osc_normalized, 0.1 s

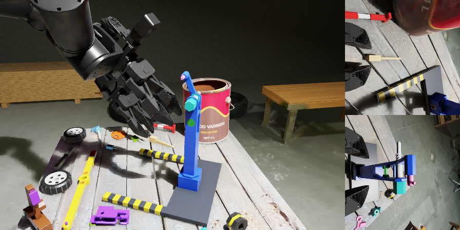R 529 -34 204, 62 -35 -70, -49 -87 -1, 54. L 482 226 26, 55 -44 -71, -64 -77 -2, 31. Camera 424 -588 467, 16 90 -41, 99 -17 0

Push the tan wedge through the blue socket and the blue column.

[0.000, 0.000, 0.000, 0.000, 0.000, 0.000, -0.16, 0.003, -0.005, -0.008, 0.000, 0.000, 0.000, 0.34]
